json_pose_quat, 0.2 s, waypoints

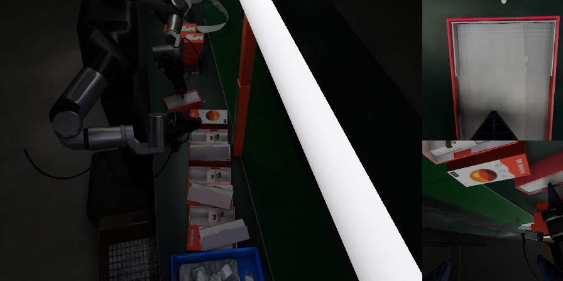R 234 -253 247, 40 68 -62, -87 50 -1, 79. L 227 59 59, 20 4 -98, 20 -98 1, 0. Camera 181 -1111 1177, 10 61 -78, 99 -16 0
{"right": {"position": [0.234, -0.253, 0.247], "rotation": [0.381, -0.450, 0.778, 0.217], "gripper": 0.079}, "left": {"position": [0.227, 0.059, 0.059], "rotation": [0.008, -0.989, -0.102, -0.104], "gripper": 0.000}}

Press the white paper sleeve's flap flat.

{"right": {"rotation": [0.382, -0.449, 0.778, 0.217], "gripper": 0.080}, "left": {"position": [0.231, 0.056, 0.084], "gripper": 0.015}}
